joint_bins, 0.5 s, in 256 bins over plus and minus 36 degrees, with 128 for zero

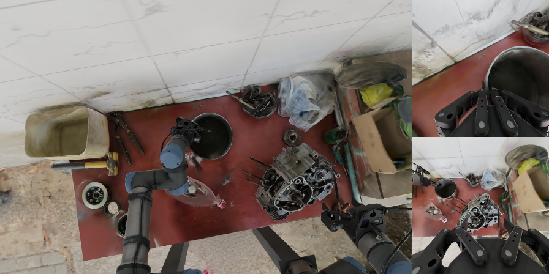R joints -73 -54 -113 -77 82 16, 372 -364 419, 47 1 -88, -1 -100 -1, 88. L joints -95 -125 -95 -25 79 22, 724 61 74, 40 -23 -89, -50 -87 0, 8. Camera 564 18 1343, 9 -2 -100, -18 -98 0

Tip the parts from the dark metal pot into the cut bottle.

128 128 128 128 128 128 255 128 125 126 134 128 128 141
